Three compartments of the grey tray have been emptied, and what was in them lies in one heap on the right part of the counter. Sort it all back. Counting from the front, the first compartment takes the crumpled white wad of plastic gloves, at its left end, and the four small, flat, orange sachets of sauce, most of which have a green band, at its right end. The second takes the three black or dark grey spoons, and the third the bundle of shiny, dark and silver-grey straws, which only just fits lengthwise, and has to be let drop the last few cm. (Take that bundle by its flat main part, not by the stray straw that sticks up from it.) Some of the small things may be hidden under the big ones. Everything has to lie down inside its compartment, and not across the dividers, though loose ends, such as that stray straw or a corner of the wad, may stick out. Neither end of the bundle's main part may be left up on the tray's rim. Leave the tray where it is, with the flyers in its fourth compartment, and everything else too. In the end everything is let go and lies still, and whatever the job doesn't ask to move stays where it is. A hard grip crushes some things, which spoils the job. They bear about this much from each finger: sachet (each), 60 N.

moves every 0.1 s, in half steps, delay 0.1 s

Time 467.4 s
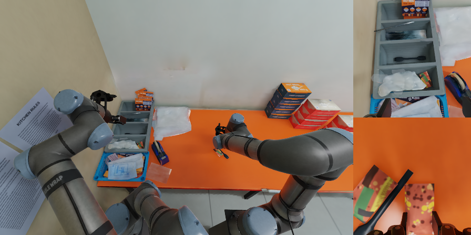C548 R589742392500600499533501595035 L424642368504589546600498495088

R498454502
R499448504
R499446504
R499446504
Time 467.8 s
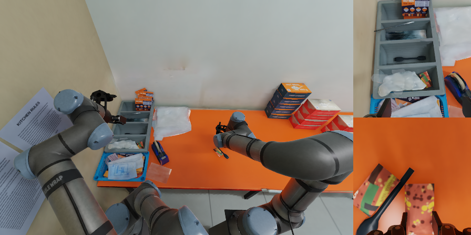C548 R589738392500600499533501595035 L424642368504589546600498495088

R499454504
R499466504
R499478504
R498486502
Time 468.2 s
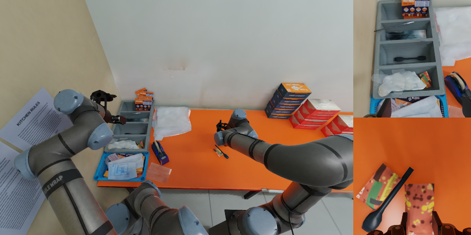C548 R589733392500600499533501595035 L424642368504589546600498495088

R498490502
R498494502
R498496502
hold
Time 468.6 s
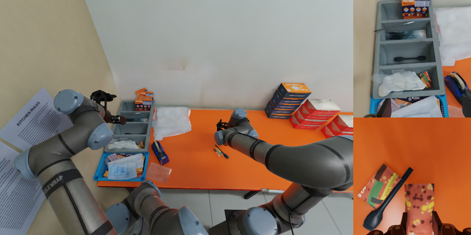C548 R589731392500600499533501595035 L424642368504589546600498495088

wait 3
R498502502
R489500508500502500490
R473498518500506502490
R453496528500512502490
R430492539500518502490
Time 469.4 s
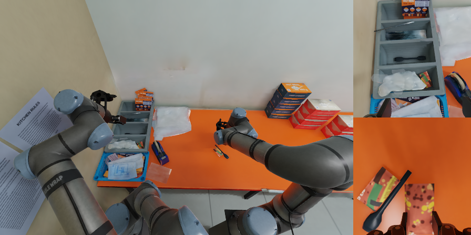C548 R588731394500600500533500594035 L424642368504589546600498495088

R408490549500524502490
R385486558500528502490
R364484562501532504490
R342482565501536504490
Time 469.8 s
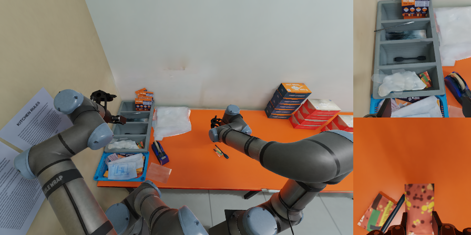C548 R575729400499600500543500590035 L424642368504589546600498495088

R323480565501540506490
R304480562501544506490
R287480556499546506490
R271480549499550506490
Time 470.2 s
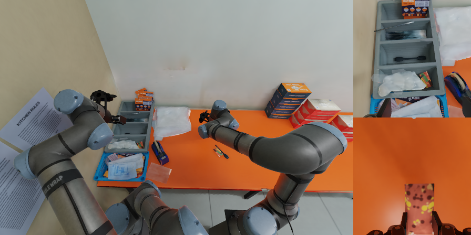C548 R554726408496600502558501581035 L424642368504589546600498495088

R257480537497550507490
R246480525497552507490
R239480512495552507490
R236482497495554507490
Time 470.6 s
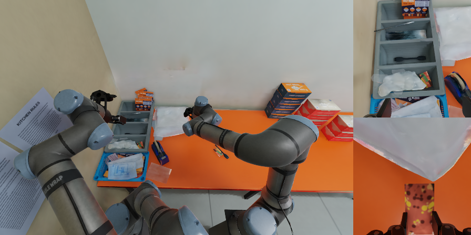C548 R524723413494600502574503567035 L424642368504589546600498495088

R298488492495540507490
R298490480495540507490
R296490468495540507490
R281490457493544506490
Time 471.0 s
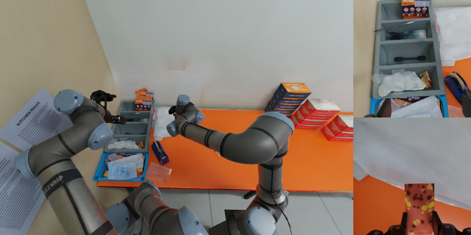C548 R501721412491600502584506554035 L424642368504589546600498495088

R270490445493546506490
R270490434491546506490
R279490425491544506490
R292492420491542506490
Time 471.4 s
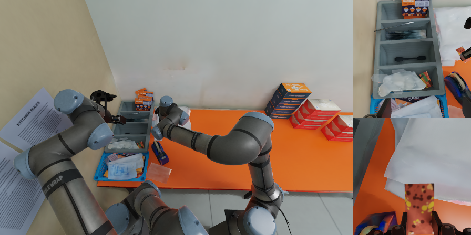C548 R474720407489599501592510537035 L424642368504589546600498495088

R310494418491538504490
R330496418493534504490
R354498424493530504490
R378500433494526501490
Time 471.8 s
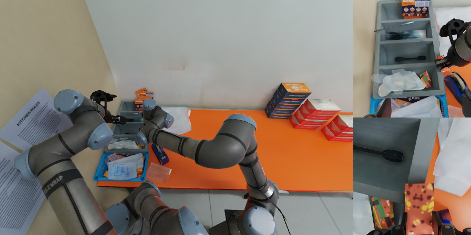C548 R450718397487599500597513521035 L424642368504589546600498495088

R405500444494520501490
R432502459496514501490
R458502472496510501490
R476504484
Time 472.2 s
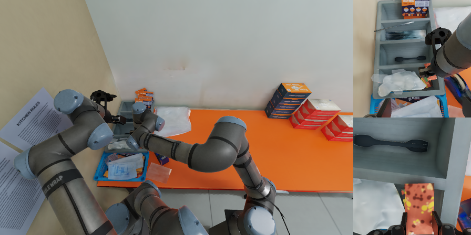C548 R437718390486599499598514512035 L424642368504589546600498495088

R488504492
R495504497
R500506498
R500506498
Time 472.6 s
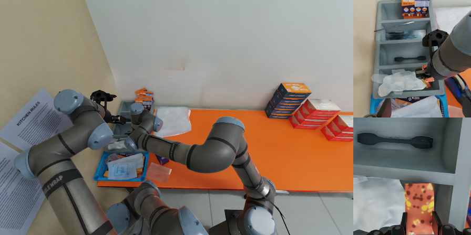C548 R435718389485599499598515510035 L424642368504589546600498495088

R500506500
R500504500
hold
hold
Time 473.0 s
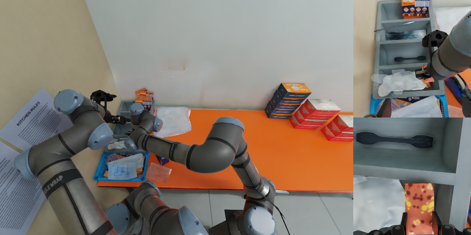C548 R435718389486599498598515510035 L424642368504589546600498495088

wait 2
R501508494503492495490
R500518488504486489490
R500528482503478485490
R498528482503480485490
R499534486503478485490
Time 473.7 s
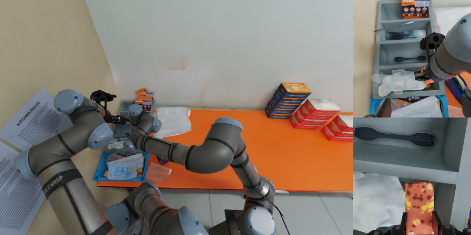C548 R435721387490599499598510516035 L424642368504589546600498495088

R500538492503478485490
R501542494505476483490
R502538498503480485490
R502530498502484489490
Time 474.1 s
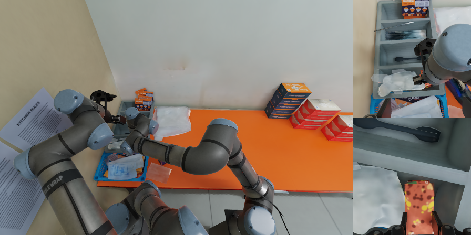C548 R435725386496600499597505524035 L424642368504589546600498495088

R500524500501490494490
R500518500501494496490
R500514500
R500510500502498498514
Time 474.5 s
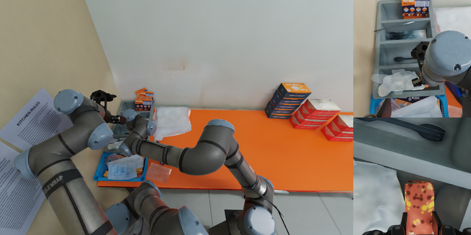C548 R435728386499600499596501529035 L424642368504589546600498495088

R500506500500500500508
R500504500500500500508
R500502500500500500508
R500490502500500500508
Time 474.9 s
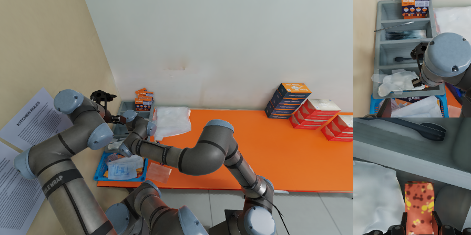C548 R435729386500600500596500529040 L424642368504589546600498495088

R501478504
R501466506
R500456510
R502458508
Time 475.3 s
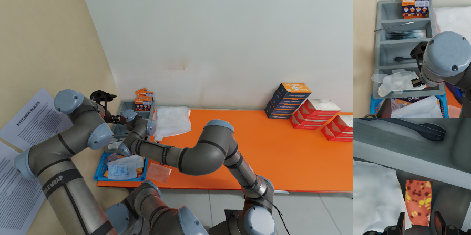C548 R435728386500600499596500529042 L424642368504589546600498495088

R501458516
R501460524
R502462530
R501460536
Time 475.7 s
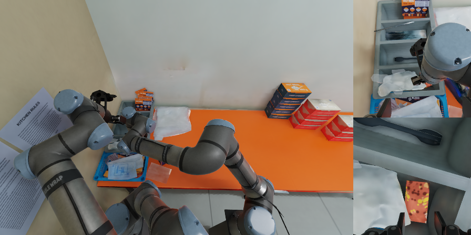C548 R435723388500600499596500529042 L424642368504589546600498495088

R502470530
R502482522
R502490512
R502494508
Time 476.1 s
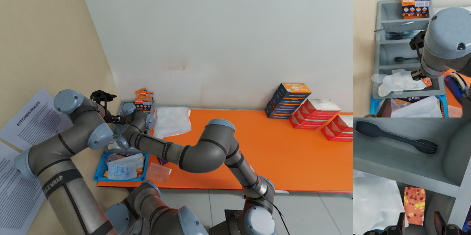C548 R435719391500600500596500529042 L424642368504589546600498495088

R503496504
R503498504
hold
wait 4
R509500504
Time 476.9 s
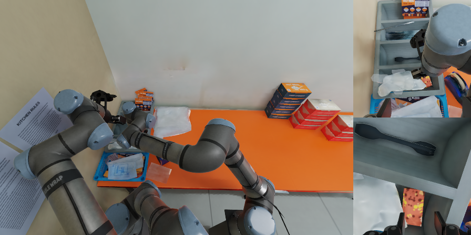C548 R436719392500600500596500529042 L424642368504589546600498495088

R536500517
R581498539500496500500
R637498560500492500500
R697496576500490502500
R756500583500486502500
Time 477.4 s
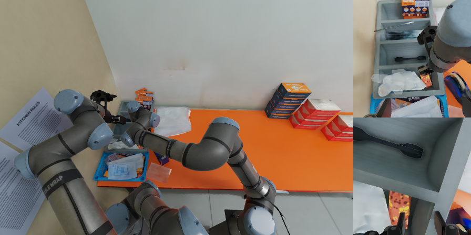C548 R444719396500600499595500531042 L424642368504589546600498495088

R713500563500488502500
R750504555500488500500
R786510540500486500500
R734508528500488500500
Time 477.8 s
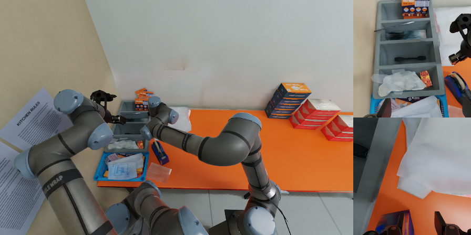C548 R476720406500600499593500536042 L424642368504589546600498495088

R778514511500486500500
R706510501502490500500
R754518483502488500500
R791526457502486500500
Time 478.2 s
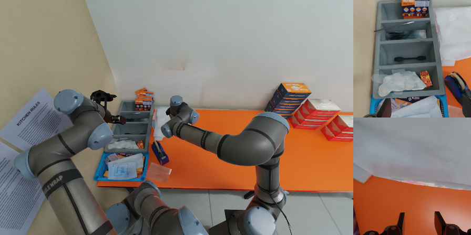C548 R506721407500600499591500541042 L424642368504589546600498495088

R741522459500488500500
R770530433500486502500
R695522444500488502500
R722530418500488502500
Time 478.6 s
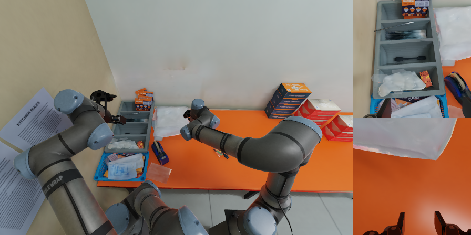C548 R534724403500600499589500545042 L424642368504589546600498495088

R735536393500486500500
R689530406500488500500
R696536389500488500500
R686538379500488500500
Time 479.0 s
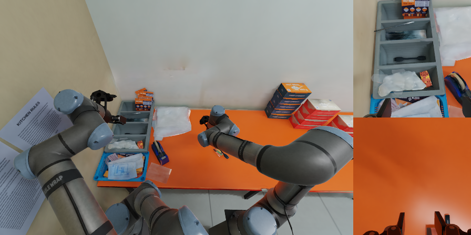C548 R563728391500600499586501550042 L424642368504589546600498495088

R678540372500488500500
R655536379500490500500
R617530403502492500500
R574520434
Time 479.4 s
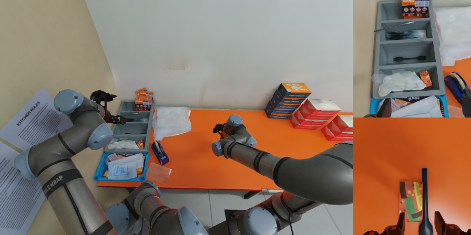C548 R583733377500600499584501554042 L424642368504589546600498495088

R543512461
R522506479
R510502490
R505500495
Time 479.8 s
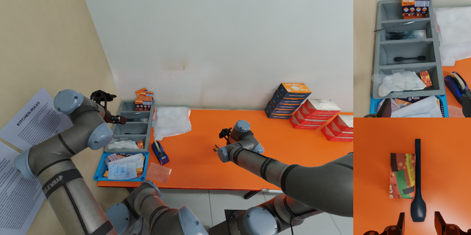C548 R589734372500600500583500555042 L424642368504589546600498495088

hold
hold
hold
hold
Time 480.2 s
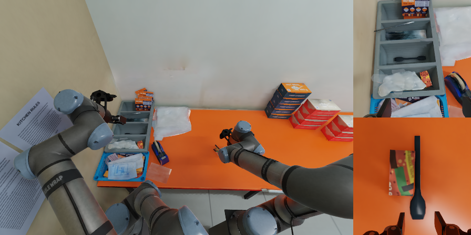C548 R589734371500600500583500556042 L424642368504589546600498495088

hold
R496512503
R496524503
R496526503
R498534500
R498536500
R498534498
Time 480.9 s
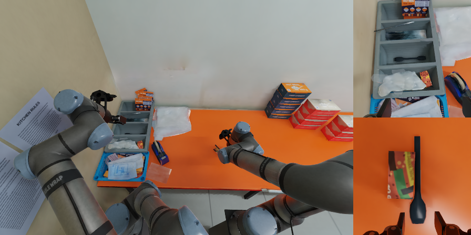C548 R589737372500600500583500555042 L424642368504589546600498495088

R498532498
R500528498
R500522498
R500518498
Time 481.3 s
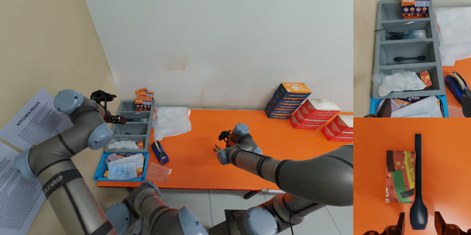C548 R589741372500600500583500555042 L424642368504589546600498495088

R500512498
R500508498
R500506498
R500504498
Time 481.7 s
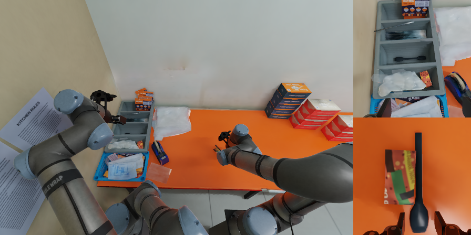C548 R589742372500600500583500555042 L424642368504589546600498495088

R500504498498500500460
R500502500498500500460
R500500500498500500460
hold
